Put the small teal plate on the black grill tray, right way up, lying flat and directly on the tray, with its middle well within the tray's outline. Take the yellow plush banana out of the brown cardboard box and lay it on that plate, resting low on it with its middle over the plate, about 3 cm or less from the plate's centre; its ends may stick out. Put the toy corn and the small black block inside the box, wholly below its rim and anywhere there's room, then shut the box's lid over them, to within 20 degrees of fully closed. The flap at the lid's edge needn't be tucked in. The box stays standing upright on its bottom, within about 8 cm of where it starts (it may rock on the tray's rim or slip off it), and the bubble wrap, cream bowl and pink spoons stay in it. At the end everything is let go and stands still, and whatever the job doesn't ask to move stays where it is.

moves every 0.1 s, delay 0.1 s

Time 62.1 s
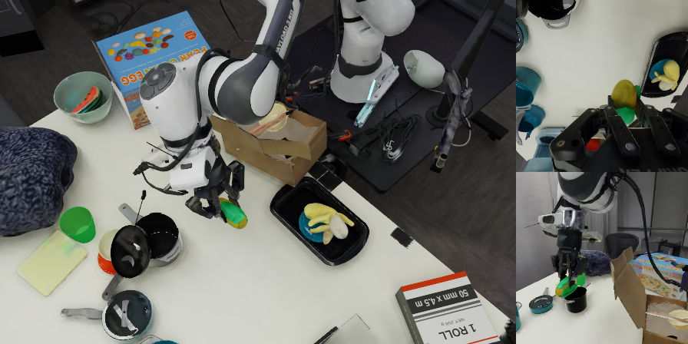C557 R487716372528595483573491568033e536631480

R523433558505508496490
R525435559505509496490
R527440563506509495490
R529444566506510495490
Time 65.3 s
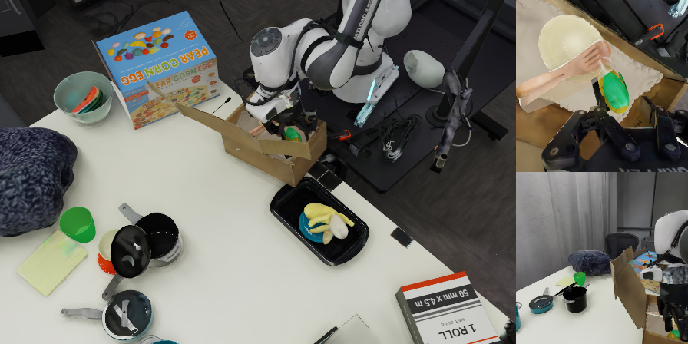C557 R526756443524597502597477489056e579615502

R502499507
R500498505
R500498502
hold
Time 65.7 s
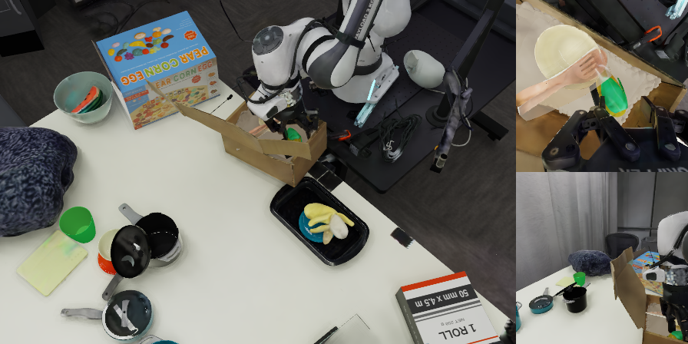C557 R527756445523597502597478487056e581615503

hold
hold
hold
hold
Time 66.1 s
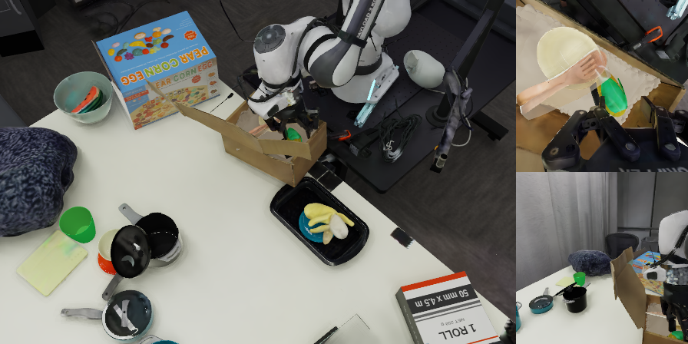C557 R527755445522598502597478487056e583615503

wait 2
R498490499
R495479499
R490465499499499499479
R485454500499499500479
R485450491498511503483
R487451483498522507494
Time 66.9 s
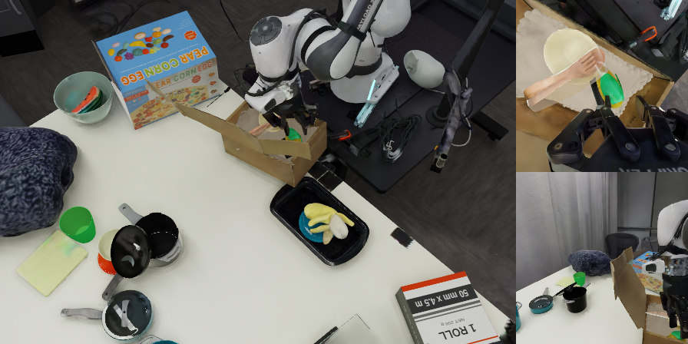C557 R524746443522597501596478485035e588616505

R503465471499535508500
R520479462499543507500
R524498467500535505500
R520512476500525505500
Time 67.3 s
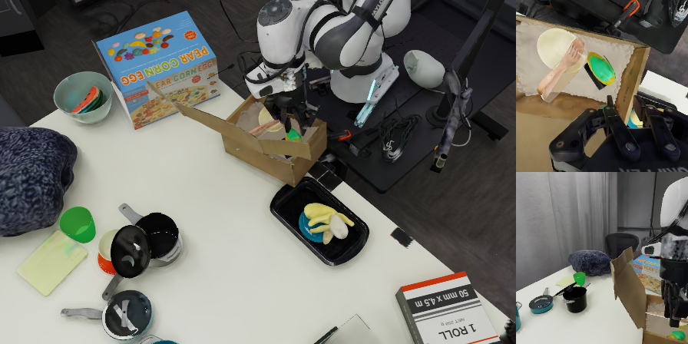C557 R526739435516598493588483455036e596618507

R510524489500514504500
R504530496500508502500
R502534497500504501500
R502536495
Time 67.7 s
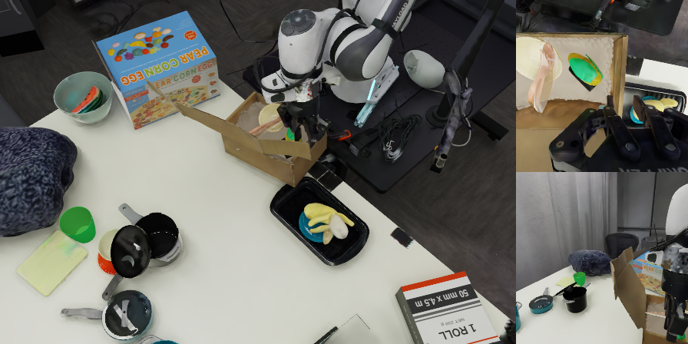C557 R530744431510599492580487442036e598619506

R502527494
R501518494
R499509495
R498504495
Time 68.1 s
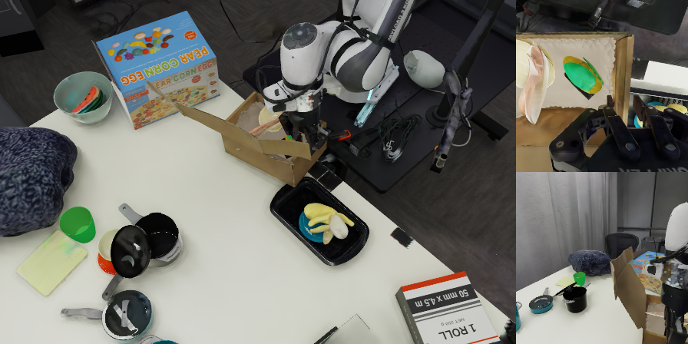C557 R531751431511599492579487441036e593617504

R498501495499500500464
R498501495499500500464
R499501496499500499467
R499501496500500499478
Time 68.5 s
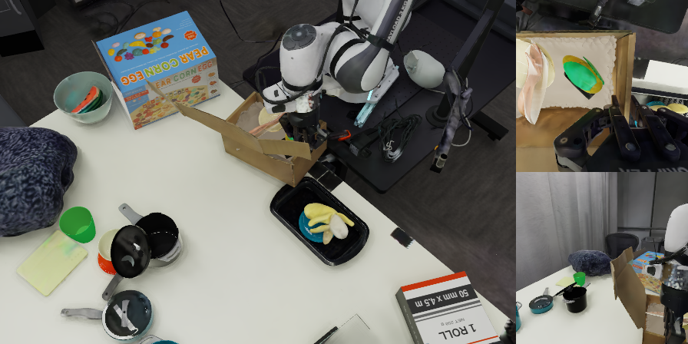C557 R531752430510599491579487441012e592617503

R499500497500500499488
R499500497500500499491
R500500498500500500491
R500500499500499500491
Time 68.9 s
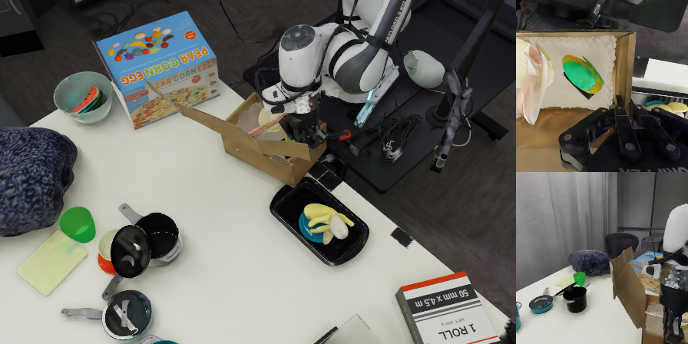C557 R530752430511599491579486440009e591617503

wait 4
R500494500
R500489500
R500487501
R500485501
R496486500
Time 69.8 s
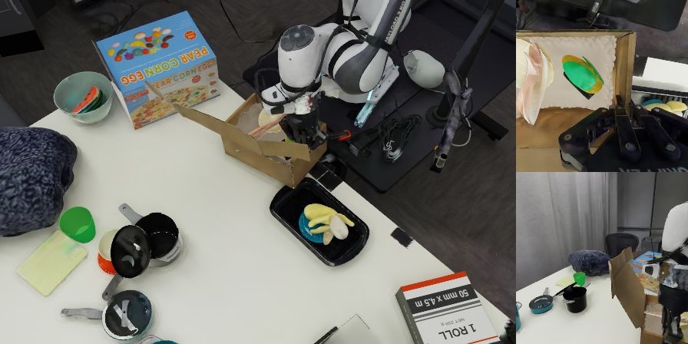C557 R530751429511599491579485441009e591617503

R492487498
R484488493
R478490489
R475493485
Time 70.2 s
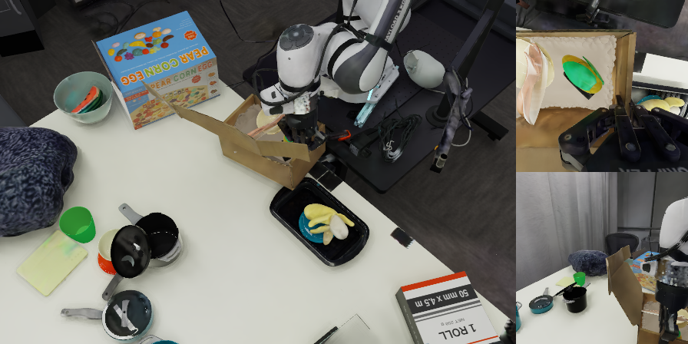C557 R528749426510599490580486442009e589617502

R475495482
R481498486
R487499490
R492503495
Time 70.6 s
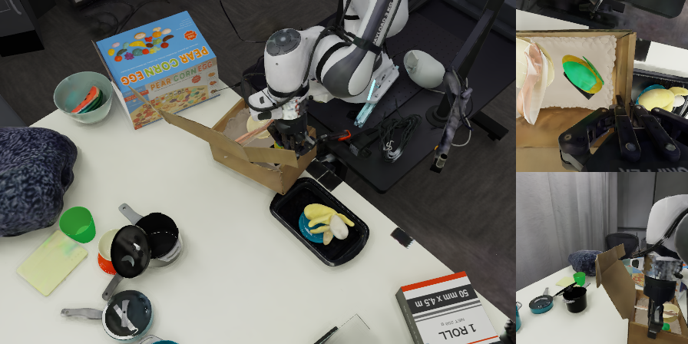C557 R522749422512599490580485442009e582616499

R494507498
R495508500
R496507501
R496504502
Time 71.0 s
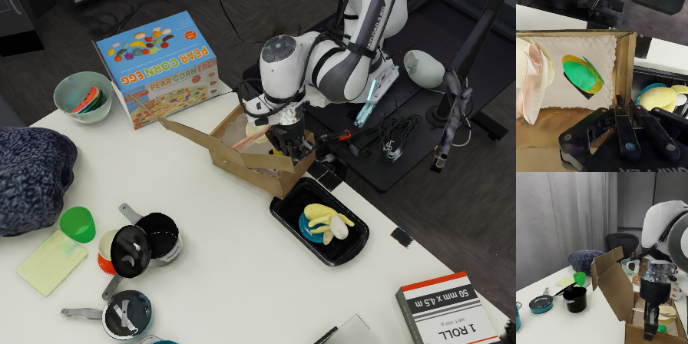C557 R522751420512599490580484442009e578616497

R496502504
R496501504501501501527
R496501504501501501527
R496501505501501501526
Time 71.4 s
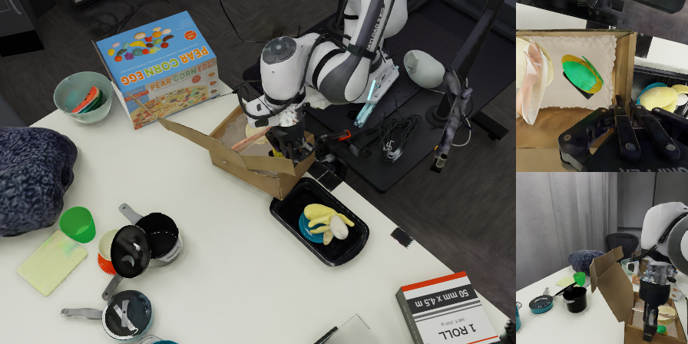C557 R522752420512599490580484442020e577616497

R496501505501501501515
R497500504501501501506
R498500504
R500500503
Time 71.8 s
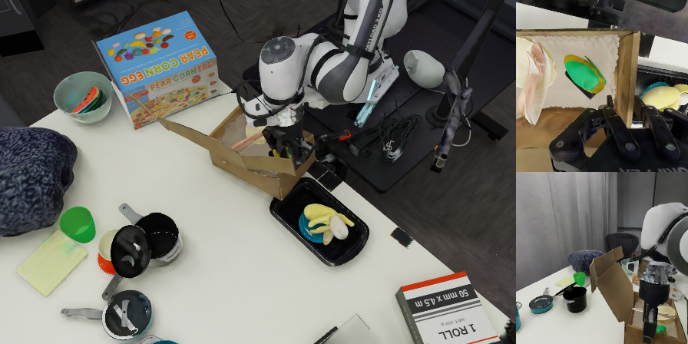C557 R521752421512599490579485441036e577616497

R500500502
R500500502
R500500502
R500500502
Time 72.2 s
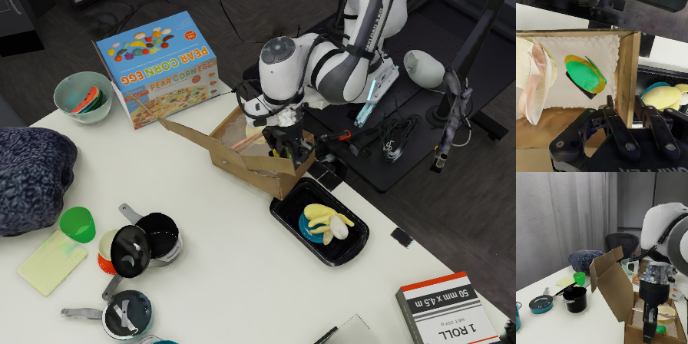C557 R521752421511599491579485441036e577616497

R500500502
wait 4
R499489502
R498479502
R496468502
R496460500
R491446491502499498464
R485436484503498498464
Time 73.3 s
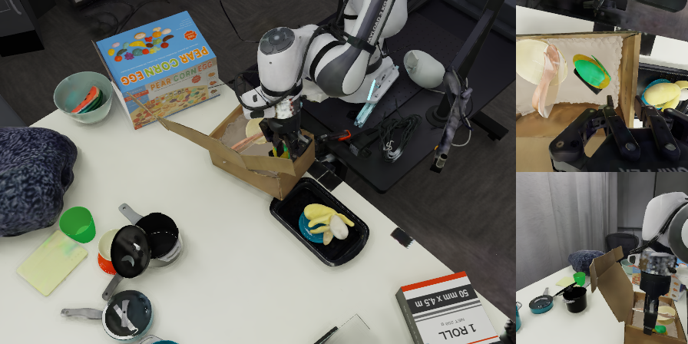C557 R518745422509599491579487440034e582616499

R474428479504499497467
R465424477506500496478
R456424478507500495488
R451426478507501495500
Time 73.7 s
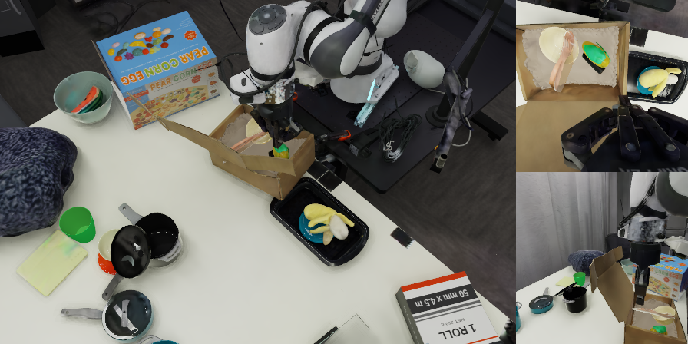C557 R509722418507600497579492440000e583616499

R447430477507501493500
R445434475507501492500
R443439471507500491500
R440443467506500491500
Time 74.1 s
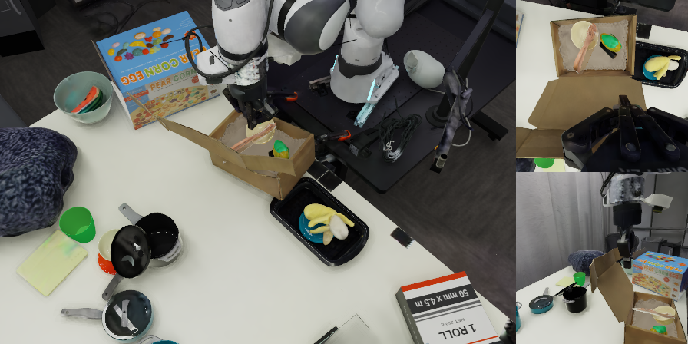C557 R494701414507600506579498438000e570617497

R440458462505500491500
R440472458505500491500
R443498454505500490500
R445520451505500490500
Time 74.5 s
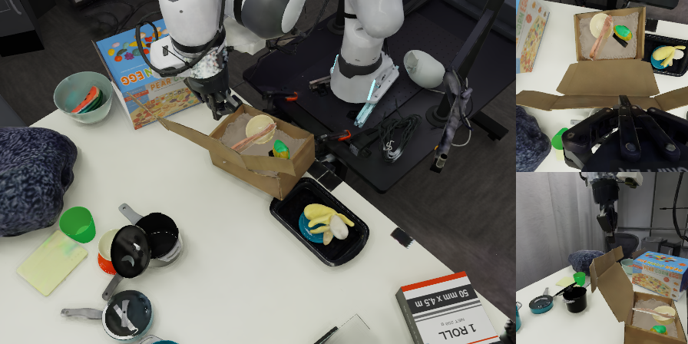C557 R477689406507599513579502439000e547623491

R454552456506500490500
R461576463506500490500
R474589477506500491500
R484592489506499492500
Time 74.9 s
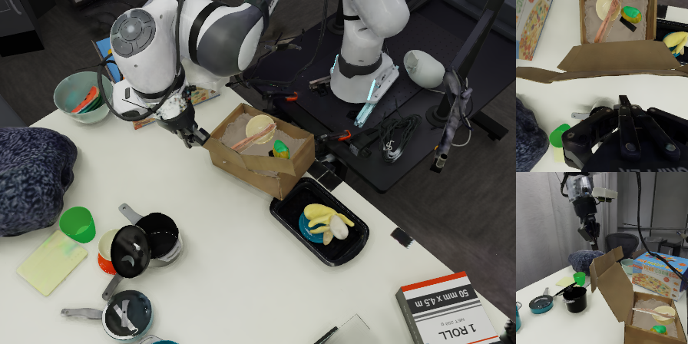C557 R465706397512597520580502440000e528636482

R496575499503499495500
R505558505501499497500e497503500
R508533507e504494503
R508515507
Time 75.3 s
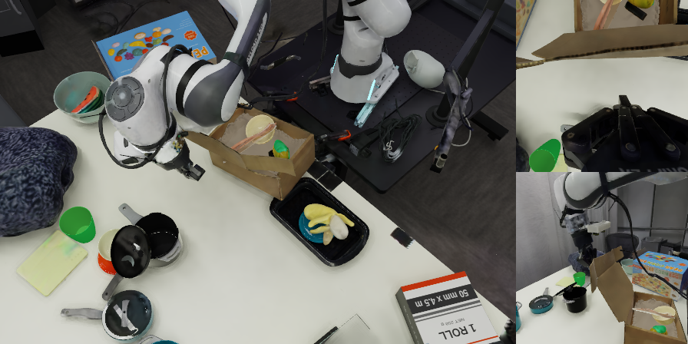C557 R463727396515596523580501440000e522642478

R514495515
R520483524498500499500
R529476538
R535473550497500499500
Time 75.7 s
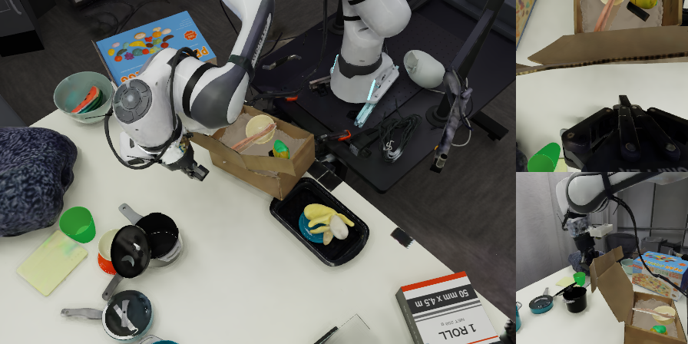C557 R466725399514596522580502440000e526638481

R541475559
R545478563497499500500
R548486564497498500500
R550491565497498501500
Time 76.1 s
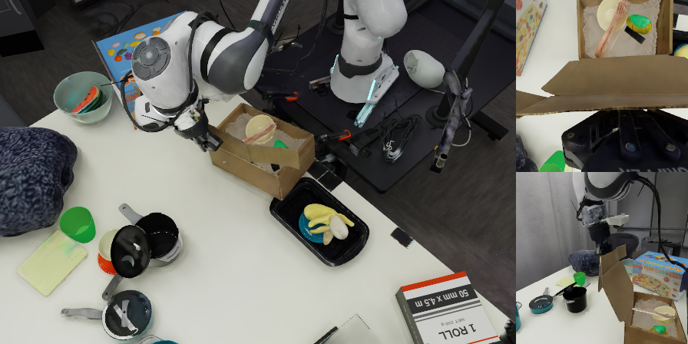C557 R473718412514597520579501439000e537627489

R551500564497498501500
R551506563497499501500
R545513555497499501500
R539517548497499502500
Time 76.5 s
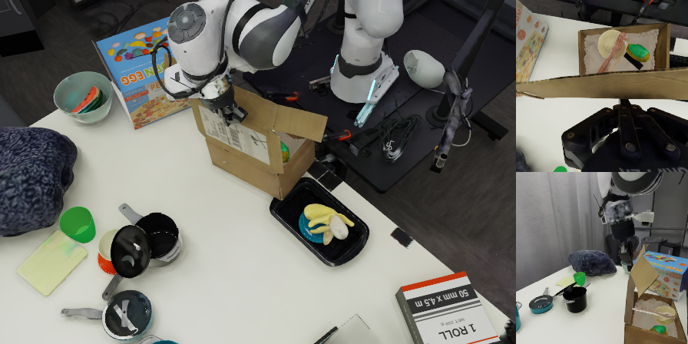C557 R487717430513597519580501439000e560617497

R533521538497499501500
R530524531497499500500
R519503516496498499540
R508481502496498499540
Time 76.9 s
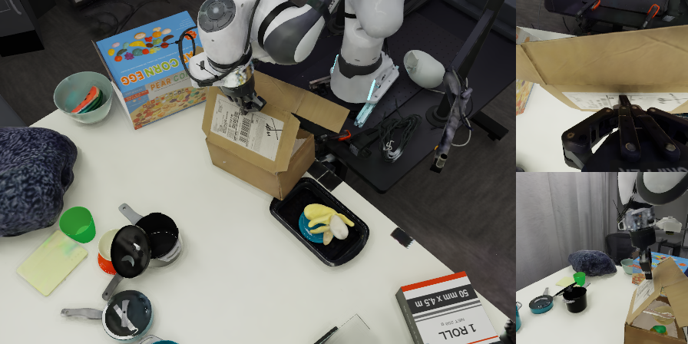C557 R495723440512597520579503439003e574615499

R499461491496498499540
R497450485496498498540
R500460486497498496540
R502474488497498495540
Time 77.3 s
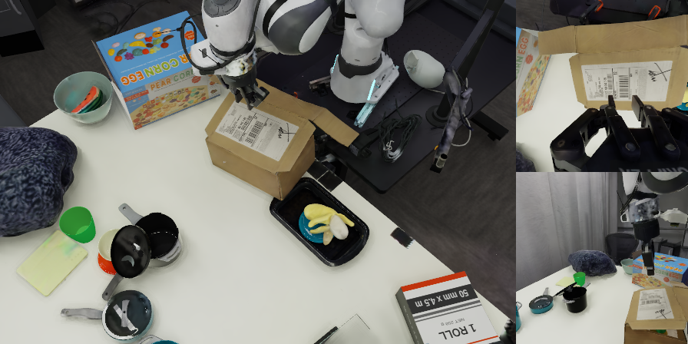C557 R493712439508598519579506439041e578615500

R505488492497498494540
R506496494497498494536
R506498495497498494527
R506498494497498494517
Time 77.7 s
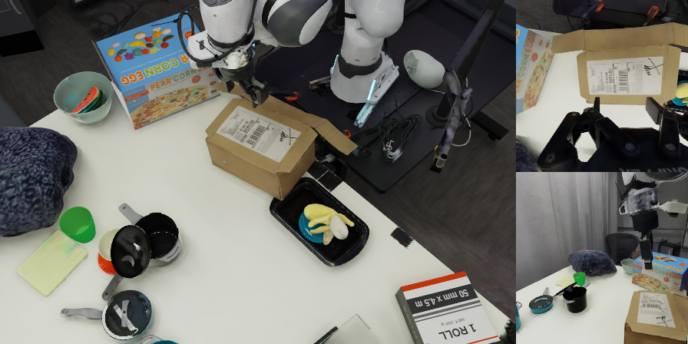C557 R493710439508598518579505439080e578615500

R505498494498498495508
R503498495498499496500
R501499496
R500500497
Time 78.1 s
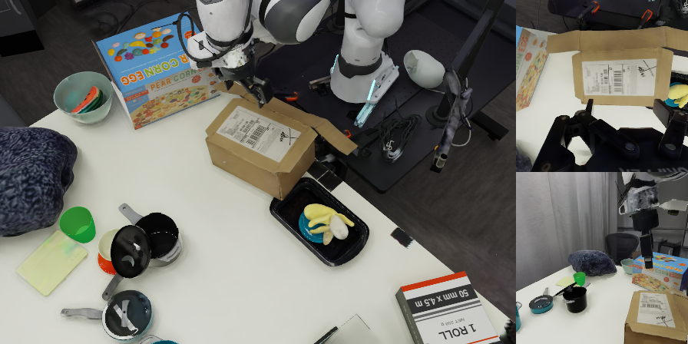C557 R494709437512598517580500440088e578615500

hold
hold
hold
hold
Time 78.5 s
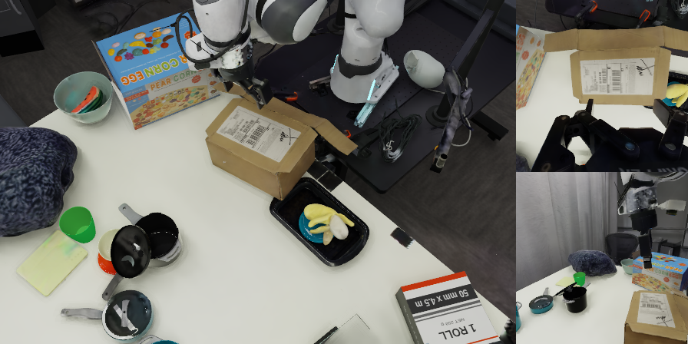C557 R494709437513598516580499440088e576615500

hold
hold
hold
hold
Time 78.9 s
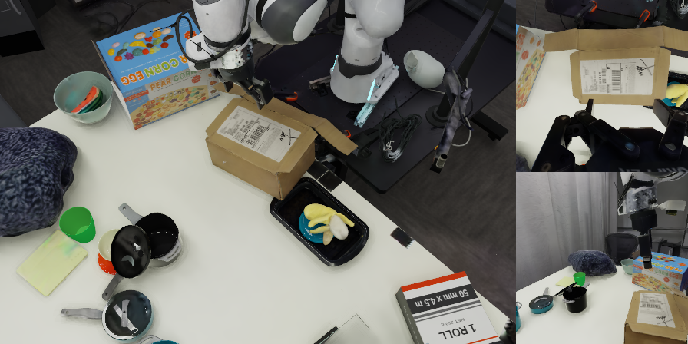C557 R494709437513598516580499440088e576615500

hold
hold
hold
hold
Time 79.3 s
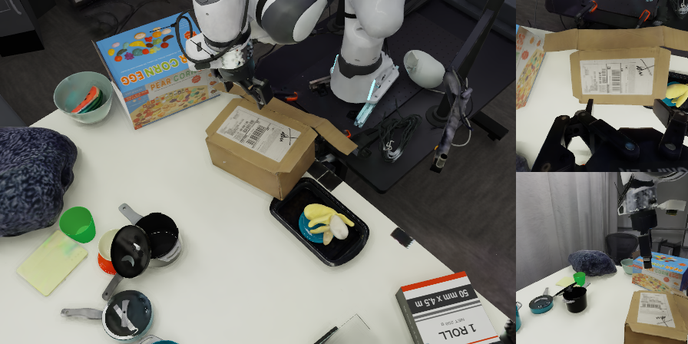C557 R494709437513598516580499440088e576615500

hold
hold
hold
hold
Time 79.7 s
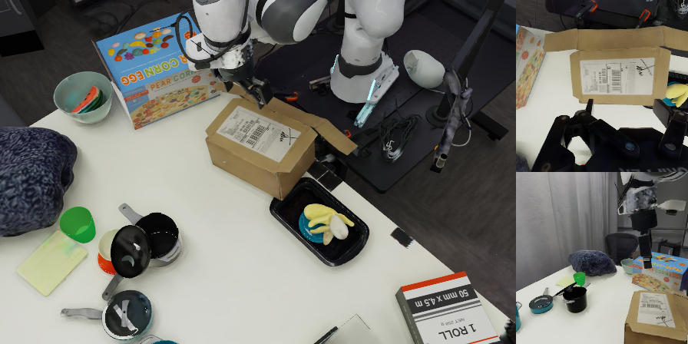C557 R494709437513598516580499440088e576615500

done
